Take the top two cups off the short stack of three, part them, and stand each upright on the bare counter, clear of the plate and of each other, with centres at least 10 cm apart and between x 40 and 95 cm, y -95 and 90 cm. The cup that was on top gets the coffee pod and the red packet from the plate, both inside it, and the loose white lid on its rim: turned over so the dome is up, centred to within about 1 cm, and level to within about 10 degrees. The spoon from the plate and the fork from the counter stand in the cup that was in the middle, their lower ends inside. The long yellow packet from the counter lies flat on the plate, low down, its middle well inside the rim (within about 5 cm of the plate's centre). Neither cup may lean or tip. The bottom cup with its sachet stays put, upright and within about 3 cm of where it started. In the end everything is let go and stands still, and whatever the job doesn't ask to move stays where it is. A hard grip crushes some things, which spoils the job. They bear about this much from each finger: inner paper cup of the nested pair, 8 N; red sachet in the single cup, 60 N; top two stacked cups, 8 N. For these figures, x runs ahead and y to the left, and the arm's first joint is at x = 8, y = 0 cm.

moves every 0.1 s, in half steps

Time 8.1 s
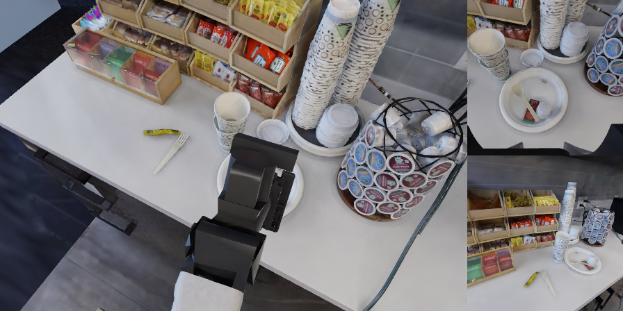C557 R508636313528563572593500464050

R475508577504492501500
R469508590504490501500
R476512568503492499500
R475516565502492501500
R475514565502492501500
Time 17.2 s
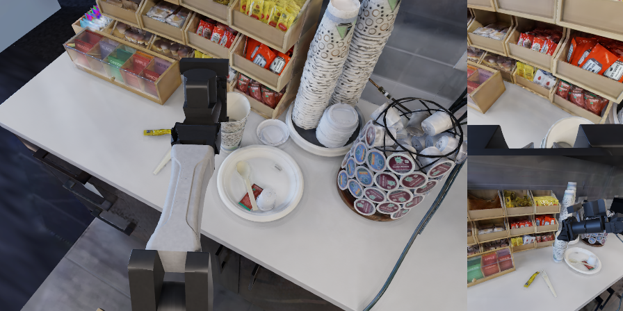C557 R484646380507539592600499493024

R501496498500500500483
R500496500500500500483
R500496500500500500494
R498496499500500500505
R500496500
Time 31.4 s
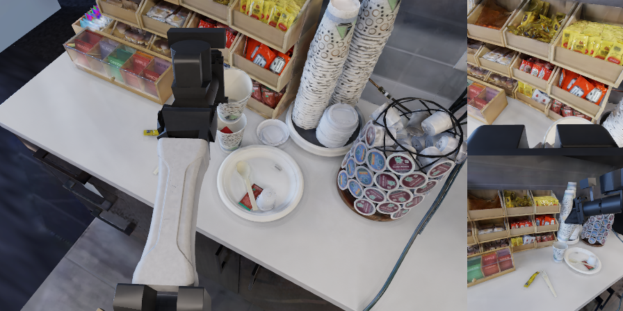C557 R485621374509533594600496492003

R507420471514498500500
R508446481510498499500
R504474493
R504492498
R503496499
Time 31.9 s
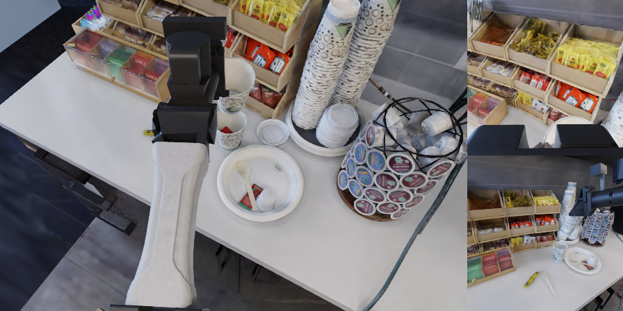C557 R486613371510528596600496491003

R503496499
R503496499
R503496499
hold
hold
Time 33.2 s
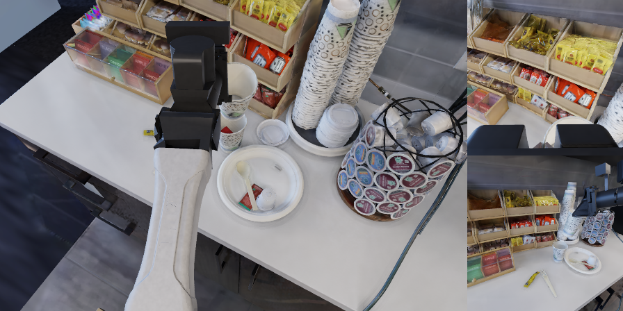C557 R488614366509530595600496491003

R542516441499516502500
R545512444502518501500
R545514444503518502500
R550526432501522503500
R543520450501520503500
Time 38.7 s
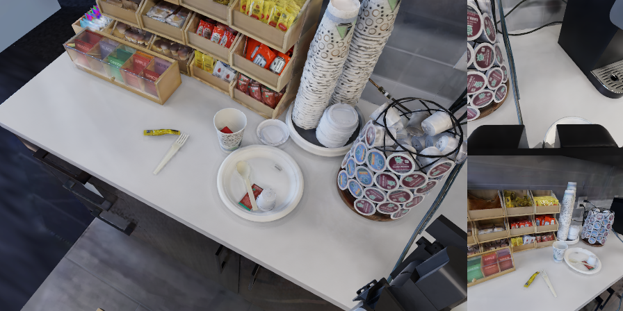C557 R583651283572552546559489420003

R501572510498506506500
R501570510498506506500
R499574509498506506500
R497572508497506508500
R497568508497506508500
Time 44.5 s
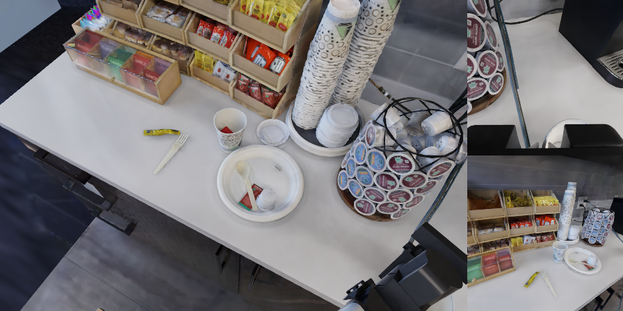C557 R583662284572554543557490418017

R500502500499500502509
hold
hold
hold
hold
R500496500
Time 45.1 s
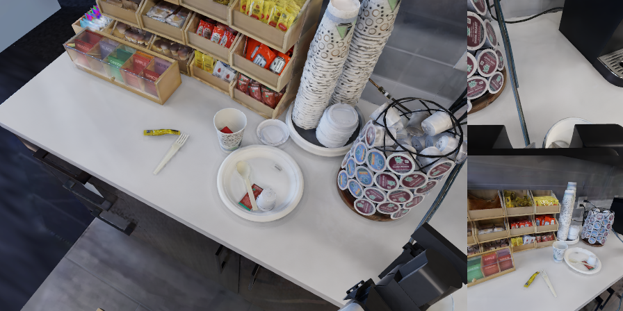C557 R583663284572554543557490418020

R502490501
R502484501
R503478502
R507476504
R509474504
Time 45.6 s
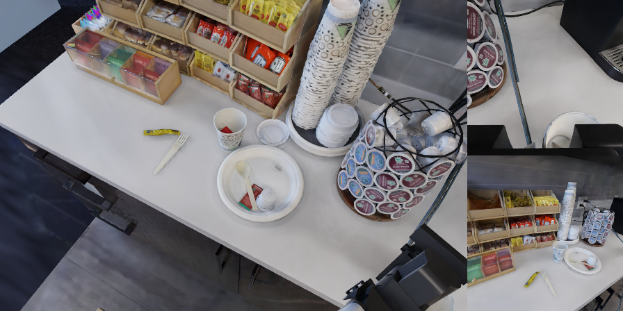C557 R582664283571557542557490418020

R510470507504500493500
R511470505504500493500
R511470505504500493500
R511472505504500493500
R507480504
R503488502
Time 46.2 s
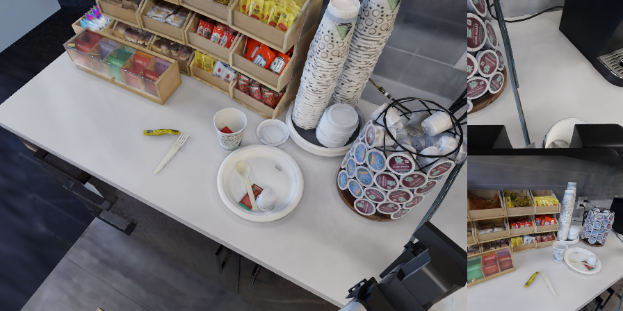C557 R583662284572555543557490418020

R502492501
R503492499
R502492501
R502494501
hold
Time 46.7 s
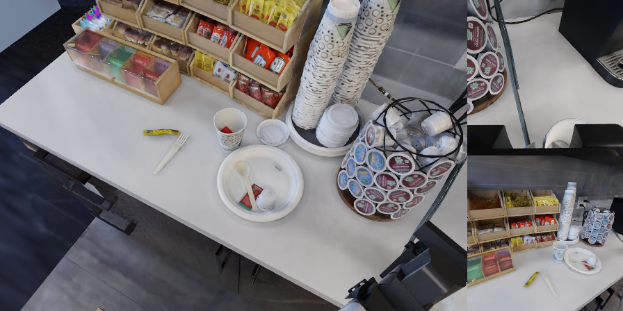C557 R583661284572555543557490418020

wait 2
R502502501
R502504501
R502506501
R502510501
R502510501500500500486
R500512500499500502486
R498512499
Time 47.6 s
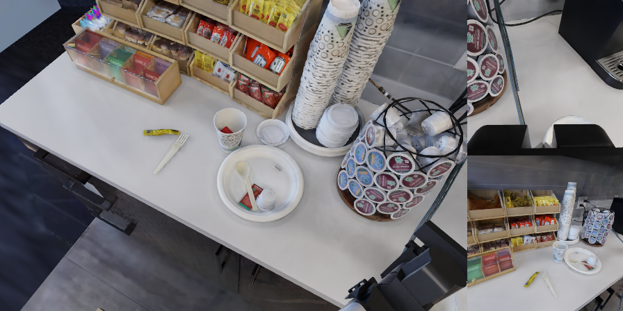C557 R583660284572554543557490418001

R498512499499500502505
R498512499499500502505
R498512499499500502505
R498512499499500502505
R498512499499500502505
R498512499499500502505
R498512499499500502505
R498512499
R498514499
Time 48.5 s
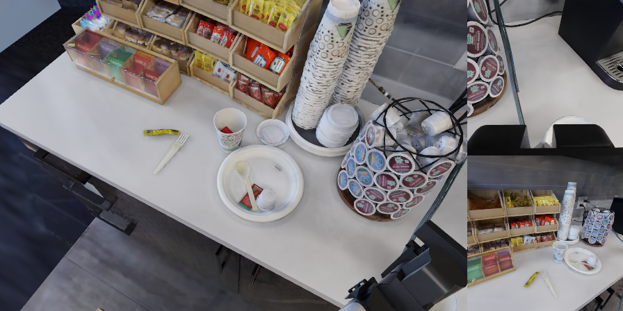C557 R584660284573553543556490418002

R497512498
R497512498
R498510499
R498510499
R497510498
R498510499
R498510499
R498508499
R498508499
R498508499
R498508499
R498508499
R498508499
R498508499
R498508499
R498506499
R498506499
R498506499
R498506499
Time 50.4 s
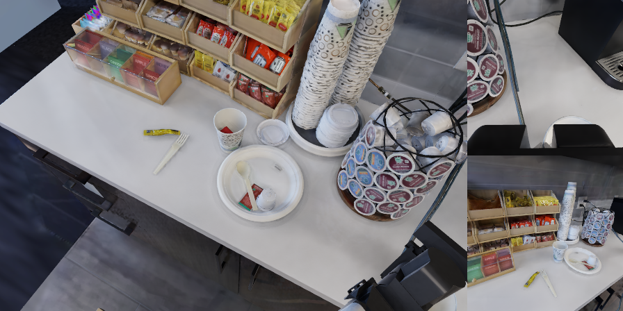C557 R583661284573553543556490418002

R498506499499500502512
R498506499499500502512
R498506499499500502506
R497504498
R497504498
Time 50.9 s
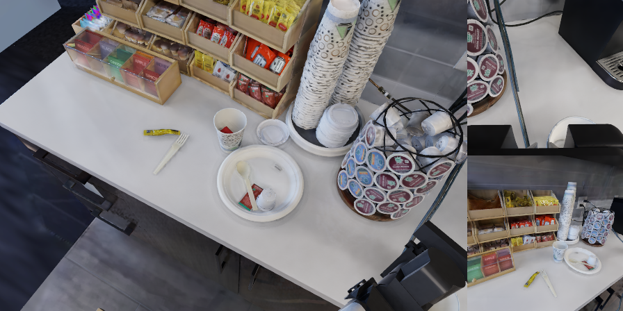C557 R584661284573553543557490418014

R497504498
R497504498
R497504498
R498504499
R498504499
R498504499
R498504499
R498504499
R498504499
R498504499
R498502499
R498504499
R498504499
hold
R502490501
R510468507506500492500
R513462509507500490500
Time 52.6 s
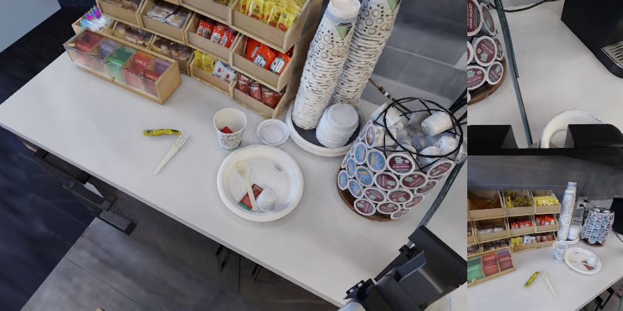C557 R581666283570559541557490419014

R513462509507500490500
R513462509507500490500
R513464509507500490500
R513464509507500490500
R512466508507500490500
R510468507506500492500
R507476504504500493500
R503482502
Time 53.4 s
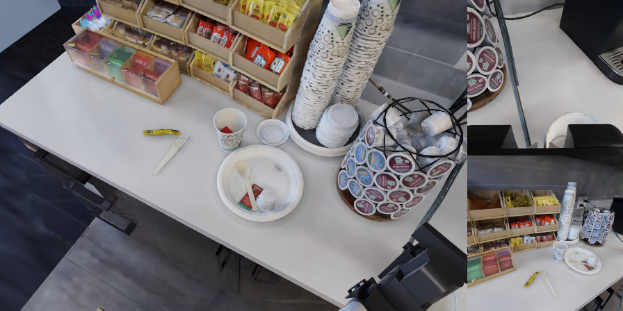C557 R583663284571555543557490418014

R502488501
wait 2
R498504499
R498504499
R503506499
R508506498
R510506499
R514508500
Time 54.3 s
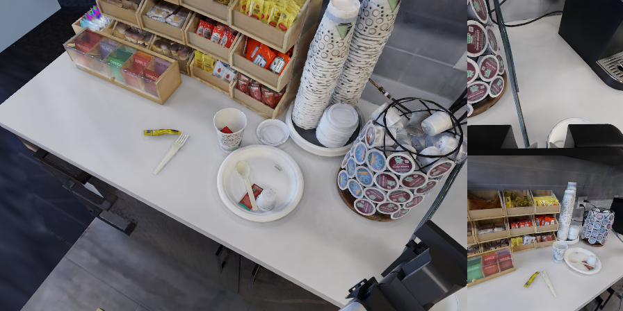C557 R584660285573553544556490418014

R511514498
R508520496
R503526495497500505500
R502528497497500505500
R502528497497500505500
R502528497497500505500
R502528497497500505500
R502528497497500505500
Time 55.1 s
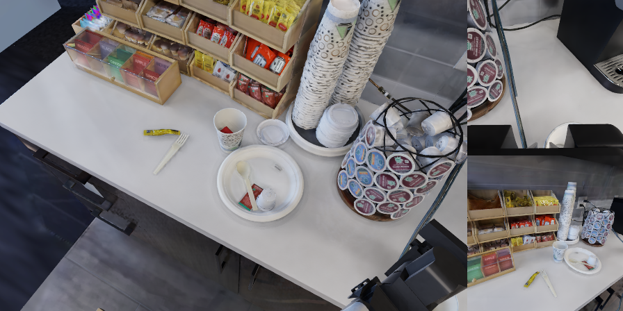C557 R585659284574552543556490418014

R501526498497498505500
R498518499
R497510501
R497504501
R497502501
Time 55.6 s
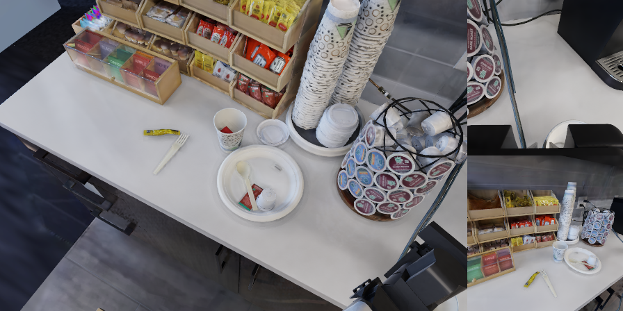C557 R585662284573554543556490418014

hold
hold
hold
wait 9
R498502499499502502492
R498502499499502502492
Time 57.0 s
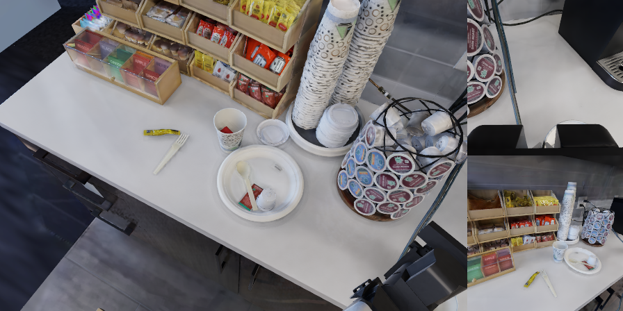C557 R585662284572554544557490418004

hold
hold
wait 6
R497494501
R498484499
R498476499
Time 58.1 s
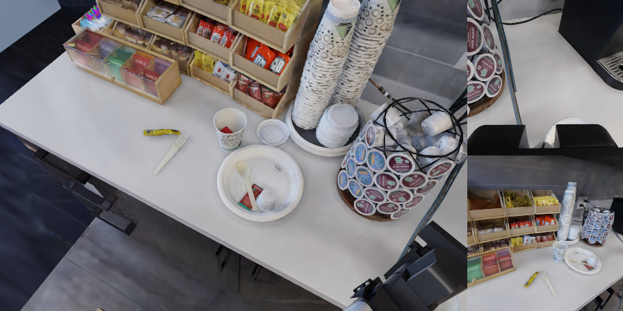C557 R585662284572555543557490419003

R500466500
R502460501
R503452502
R504456501503500495500
R503462502504500493500
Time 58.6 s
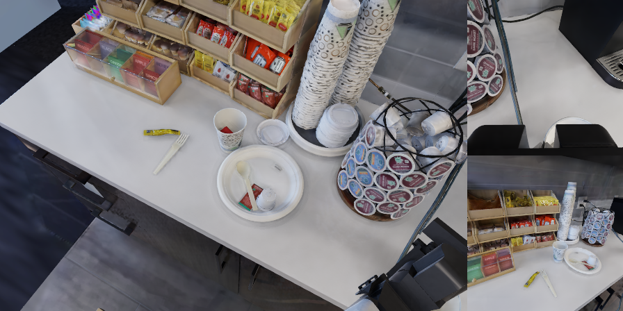C557 R585659284570557542557490419003

R503466502504500493500
R505466503504500493500
R505466503504500493500
R505466503506500492500
R504468505506500492500
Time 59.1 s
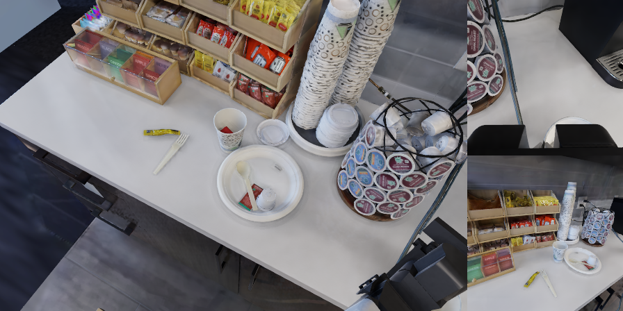C557 R585659284570558542557490419003

R505470503504500493500
R505472503504500493500
R503474502504500493500
R502482501
R501490503
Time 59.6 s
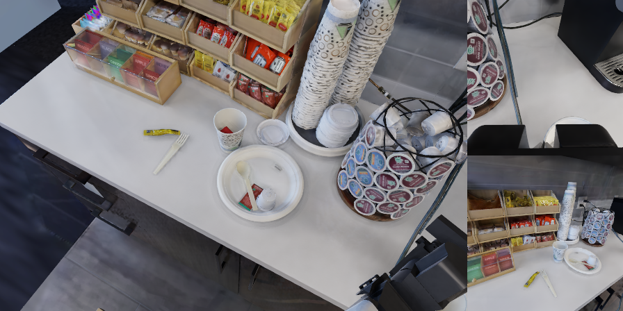C557 R585655284572555543557490419003

hold
R503504502
R503504502
R503504502
R502504501
R502504501
R502504501
R502506501
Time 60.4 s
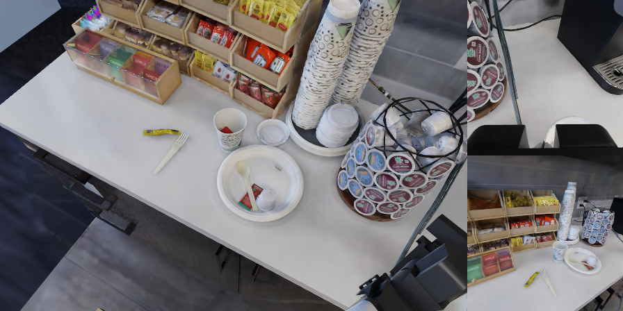C557 R585655284572554543557490418003

R500506500
R500506500
R500508500
R500508500
R500508500
R498492499
R495476497
R492458497
R489444495
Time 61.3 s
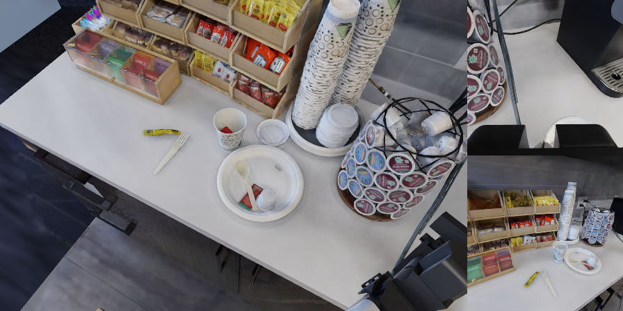C557 R586651285573553544557490418003

R487436491
R482434488
R478432486497500505500
R476432486496500507500
R474430485496500507500
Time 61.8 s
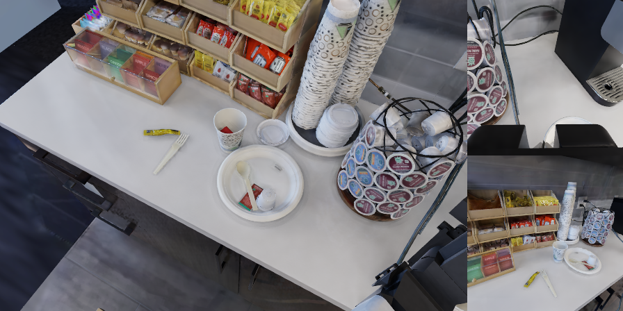C557 R587639285574551544557489418003

R474430485496500507500
R467434488496498507500
R461440490493496510500
R436466503493490510500
R412490516492482512500
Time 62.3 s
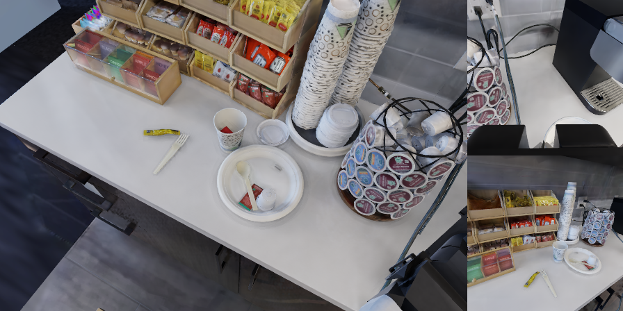C557 R585624286574549546557489419003

R409514521492482512500
R400522524491478511500
R398524526492476509500
R395524528492474509500
R416518521493478507500
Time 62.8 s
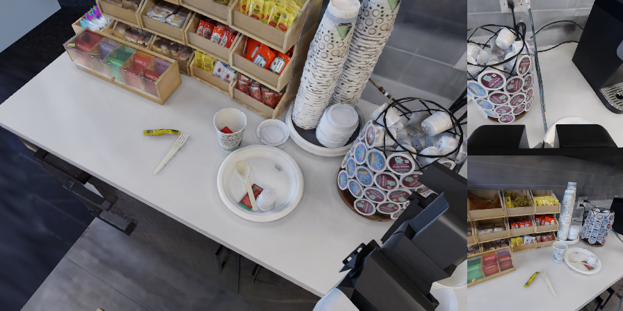C557 R570625292567551554567489426003

R418518522494476506500
R412524523494476506500
R399530529494472506500
R418520525495476504500
R426524525497478501500
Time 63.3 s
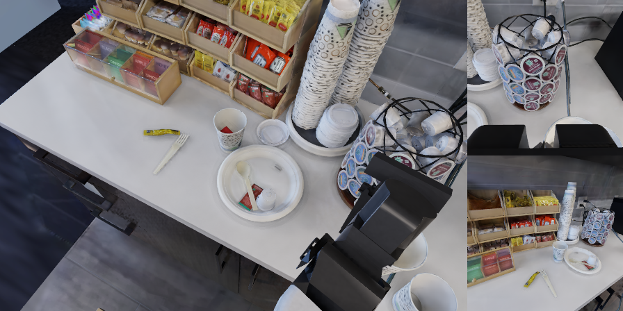C557 R556628298559553560575490435003

R429534523498480499500
R419550528497476501500
R437536523498482499500
R451538520499486497500
R456544516503488495500
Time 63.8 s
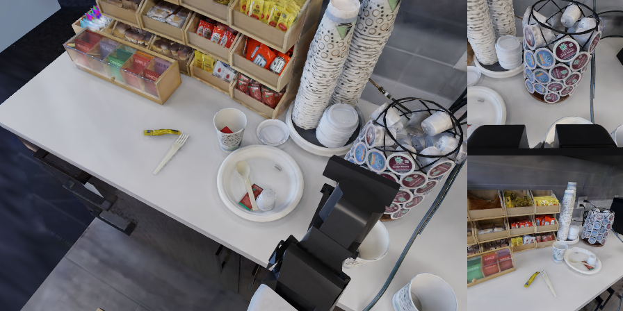C557 R544637302552555565582490443003

R450560517503488495500
R459544514502490497500
R468546515503492495500
R477546513506494494500
R477546509503496495500
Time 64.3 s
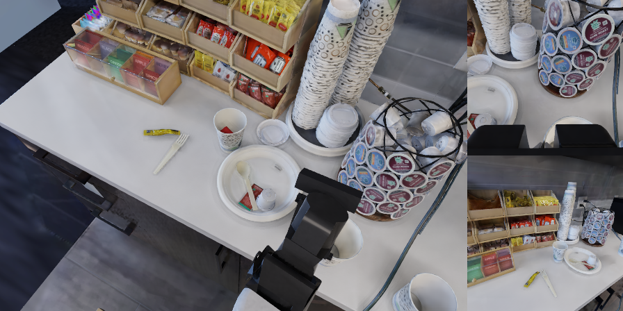C557 R537649305547555569586490449003

R482550505
R491540506503500495500
R496540502503500495500
R496538499
R494534501
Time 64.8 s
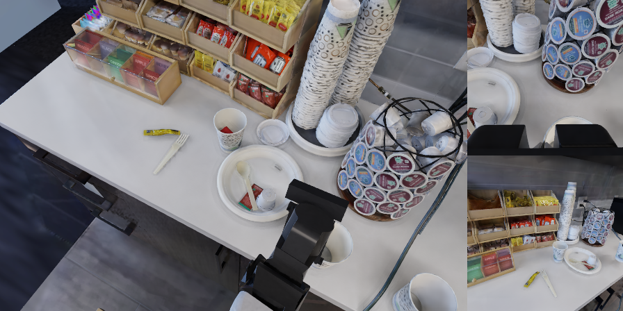C557 R536656305547554570586490450003

R494532501
R496534499
R494536498
R492540497
R492544497
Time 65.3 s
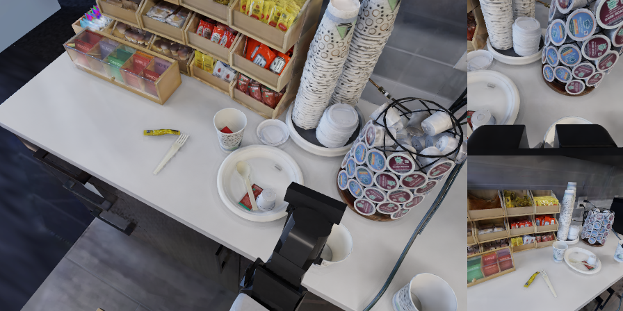C557 R536658306548551571586490449003

R492548494493500503500
R492546494493500503500
R492540494493500503500
R492532494493500503500
R492530494493500503500
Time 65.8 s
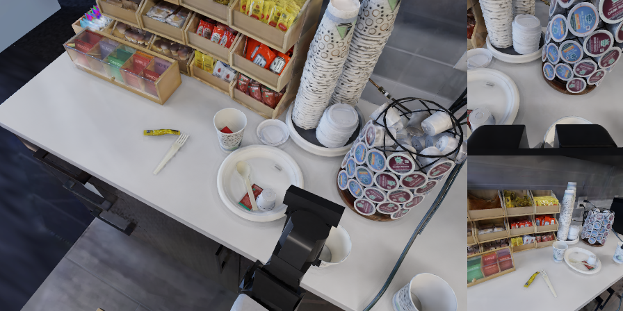C557 R536660306548551571586490449003

R492530494492500504500
R492530494492500504500
R493522496495500504500
R496512495
hold
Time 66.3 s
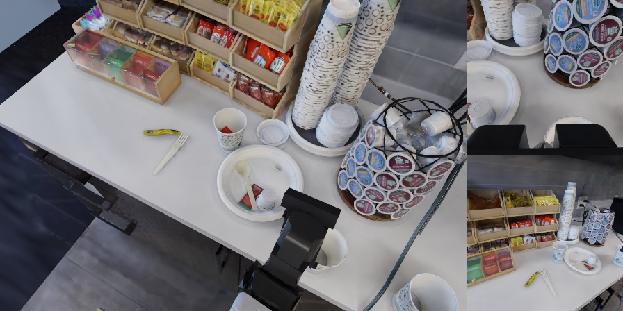C557 R535664305547554570586490450003

hold
hold
R500498500500500500523
R500498500500500500523
R500498500500500500512
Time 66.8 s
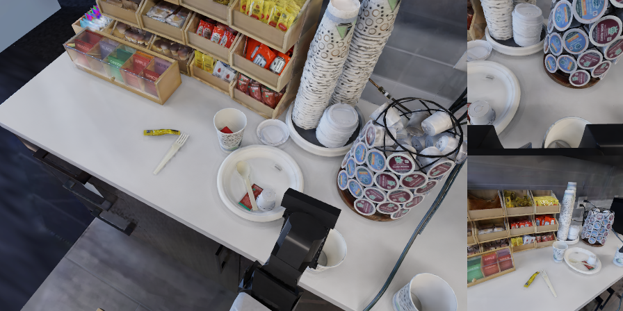C557 R535664305547554570586490450027

hold
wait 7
R500482500
R500464500
R496452507496500502532
R492438516493498503532
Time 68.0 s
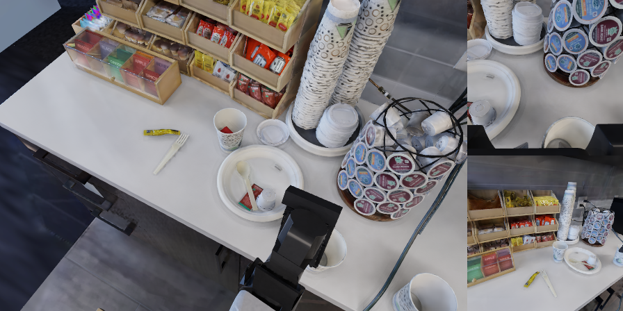C557 R535661306547555569586490450048

R478458536483494510519
R466494547472492520500
R457538550461492527500
R449564540450492531500
R453562524452494528500
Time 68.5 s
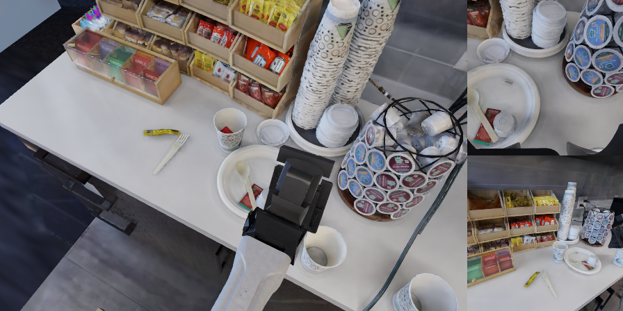C557 R529659319536569563590492457057

R460544517460496524500
R467532514466498523500
R468528519467498521500
R465530527467496521500
R461534522467494521500
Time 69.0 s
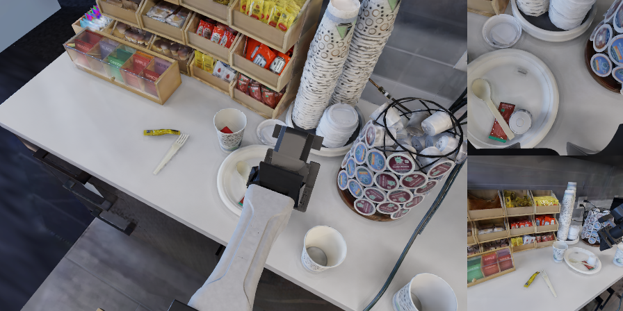C557 R524664328526583550592494461057

R463532512469496520500
R469526503473496518500
R473520501477496516500
R476516503480496515500
R475516505483496515500
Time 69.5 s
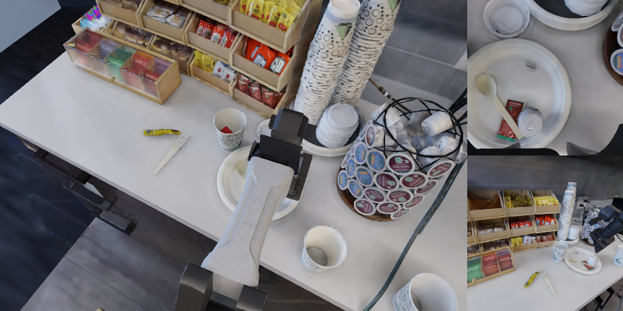C557 R521667331520590539593495463057

R476514500485496512500
R476516500487496513500
R476514503487496513500
R477514509488496514500
R479512505491496513500
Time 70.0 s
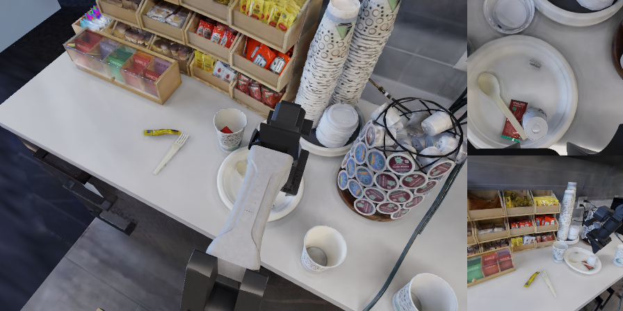C557 R520669333517593533593496464057

R479512498492496512500
R482508495493496510500
R484506499496498509500
R485506504499498509500
R485506504500498507500
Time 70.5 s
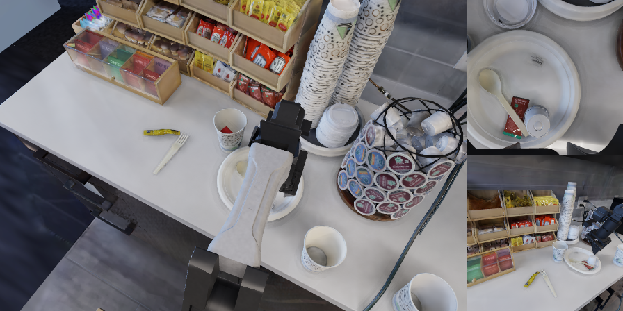C557 R518669333515594531594497465057

R486506503498496506500
R492504502
R494502501
hold
hold
